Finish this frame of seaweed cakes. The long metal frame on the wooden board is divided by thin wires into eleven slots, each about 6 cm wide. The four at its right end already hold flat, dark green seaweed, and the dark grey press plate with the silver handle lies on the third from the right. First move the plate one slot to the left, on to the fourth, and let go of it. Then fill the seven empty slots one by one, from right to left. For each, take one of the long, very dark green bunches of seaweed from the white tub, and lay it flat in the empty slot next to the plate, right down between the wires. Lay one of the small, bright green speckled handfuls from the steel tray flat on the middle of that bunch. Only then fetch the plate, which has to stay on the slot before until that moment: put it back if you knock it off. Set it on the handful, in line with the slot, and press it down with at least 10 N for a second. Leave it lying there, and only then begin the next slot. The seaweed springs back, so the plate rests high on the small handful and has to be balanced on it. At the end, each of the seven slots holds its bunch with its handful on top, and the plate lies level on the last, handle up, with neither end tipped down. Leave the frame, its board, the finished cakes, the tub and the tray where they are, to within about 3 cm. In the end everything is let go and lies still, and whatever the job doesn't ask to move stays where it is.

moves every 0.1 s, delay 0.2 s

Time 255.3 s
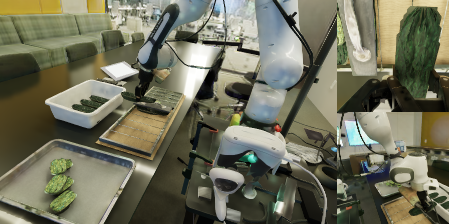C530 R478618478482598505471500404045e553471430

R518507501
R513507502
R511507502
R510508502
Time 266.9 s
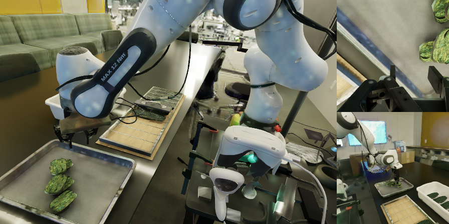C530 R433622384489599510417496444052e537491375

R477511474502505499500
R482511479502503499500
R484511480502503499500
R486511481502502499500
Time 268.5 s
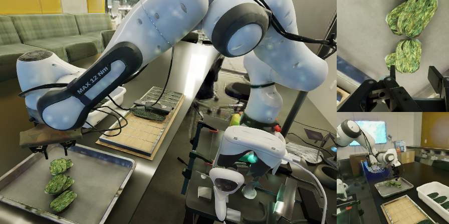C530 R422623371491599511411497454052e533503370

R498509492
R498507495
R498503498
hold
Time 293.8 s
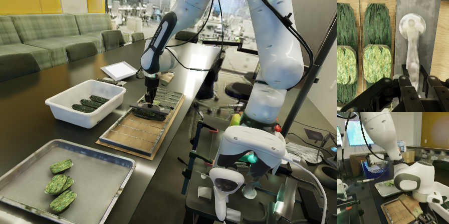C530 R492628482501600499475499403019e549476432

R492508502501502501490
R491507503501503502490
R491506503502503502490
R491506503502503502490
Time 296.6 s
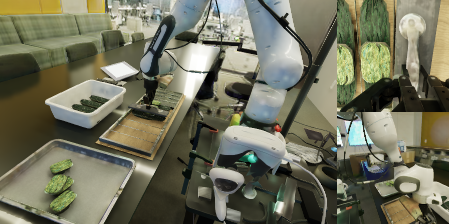C530 R490631482500600499473499404019e547478434

R499521501
R499523501
R499525501
R499527502
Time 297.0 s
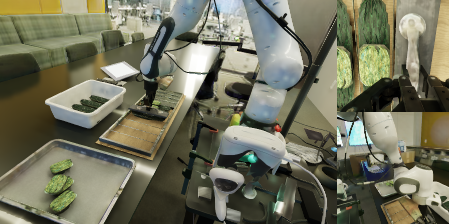C530 R490633481500600500473500404019e546479434

R499530502
R499533502
R499535502
R499535502
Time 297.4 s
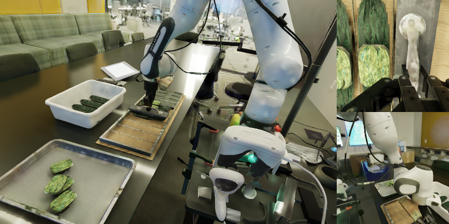C530 R490633481500600499473499404019e546479435

R499535502
R499535502
R499535502
R499535502
R499535502
R499535502
R499535502
R499535502
R499535502
R499535502
R499535502
R499535502
R499535502
R499535502
R499535502
R499535502
R499535502
R499514502501500500539
R499493502501500500539
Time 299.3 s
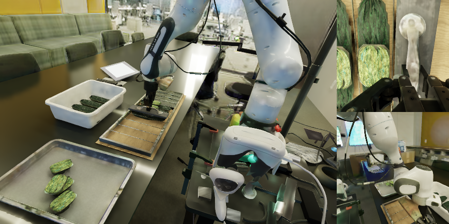C530 R490633481500600499473499404019e547479435

R499493502501500499539
R499493501501500500529
R500488501501501500521
R501483501501501500512
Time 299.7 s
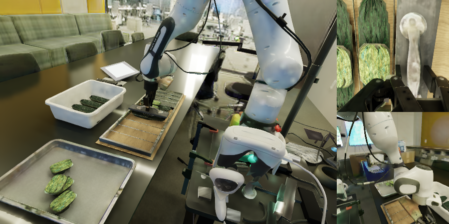C530 R490632482499600499474499404042e547479434

R502470500501501501500
R501460499501501502500
R494454497501502503500
R487452495502502503500
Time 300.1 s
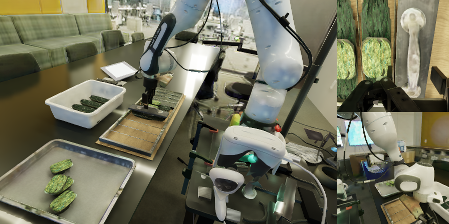C530 R488628483498600500474500404059e549476433

R477462494502502503500
R469474493502502503500
R463488494501502503500
R458497497501503502500
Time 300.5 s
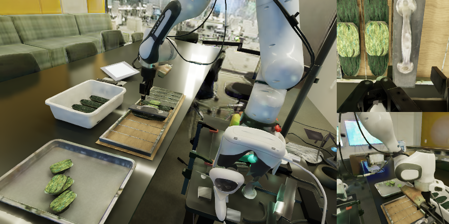C530 R482614482494600501474500404059e554471429

R454503499501503502500
R450507500501503502500
R448510500501503502500
R448511500501503502500
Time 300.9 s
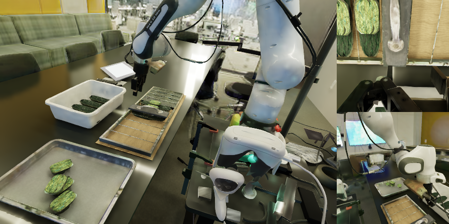C530 R471610480490599502473500404059e552471428

R447511501501503502500
R447511501501503502500
R447511501501503502500
R446511501501502502500
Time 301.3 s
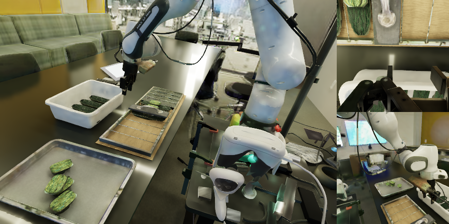C530 R458610479487599504472500404059e546476428

R446511500501502503500
R446512500501503503500
R446512500501503502500
R446513500501503502500
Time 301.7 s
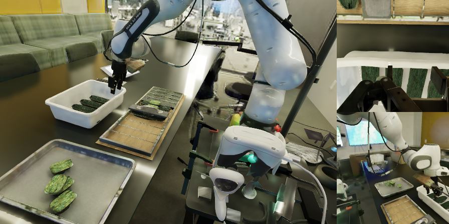C530 R443609478484599505472500404059e541482428

R446516500501502502500
R447520501501502502500
R450528501
R452535501501502501500
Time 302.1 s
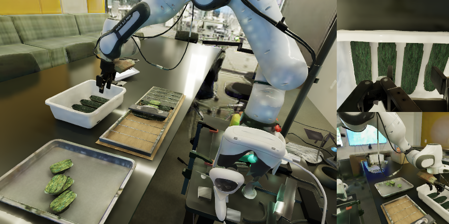C530 R429610477481598505471500404059e535490428

R458541501
R465542501
R472540501
R480530502
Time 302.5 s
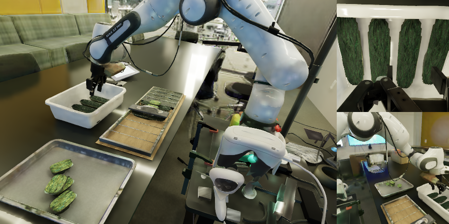C530 R418616477479598506471499404059e529500429

R484526501
R486522500
R488521500
R490521500
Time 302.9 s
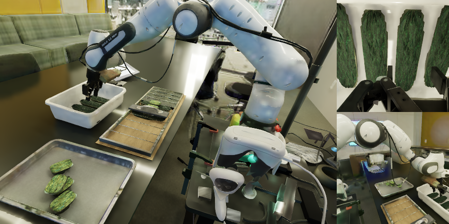C530 R413622477479598506471500404059e525509430

R491521500
R492521499
R493521499
R493520499
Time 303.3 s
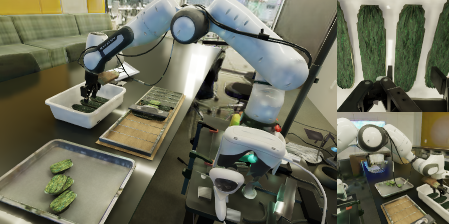C530 R411626477479598506471500404059e524514430

R495517499
R496514499
R497512499
R498511499
